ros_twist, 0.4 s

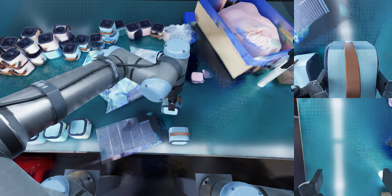R 379 -479 333, 0 0 -100, 100 0 0, 88. L 372 -108 139, -10 -9 -99, 98 -15 -9, 71. Camera 78 -3 766, 45 2 -89, 3 -100 -1

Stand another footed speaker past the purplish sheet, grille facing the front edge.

right_twist: {linear: {x: 0.000, y: 0.000, z: 0.000}, angular: {x: 0.00, y: 0.00, z: 0.00}}
right_gripper: {position: 0.088}
left_twist: {linear: {x: -0.005, y: -0.064, z: -0.128}, angular: {x: 0.17, y: -0.16, z: 0.25}}
left_gripper: {position: 0.045}
